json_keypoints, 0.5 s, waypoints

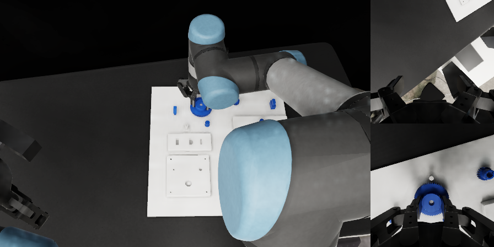R 632 -133 40, 0 0 -100, -44 -90 0, 31. L 331 249 317, 0 -2 -100, -66 -75 2, 85. Camera 116 16 900, 47 -9 -88, -20 -98 0
{"right": {"points": [632.0, -133.0, 159.8, 642.8, -110.0, 39.8, 620.2, -155.8, 39.9]}, "left": {"points": [330.7, 251.8, 436.6, 296.0, 209.9, 317.5, 365.6, 288.0, 315.8]}}

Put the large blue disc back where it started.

{"right": {"points": [634.2, -139.6, 197.8, 638.7, -130.6, 77.8, 629.8, -148.5, 77.8]}, "left": {"points": [330.4, 251.8, 436.5, 296.9, 209.4, 317.3, 365.9, 288.1, 315.8]}}
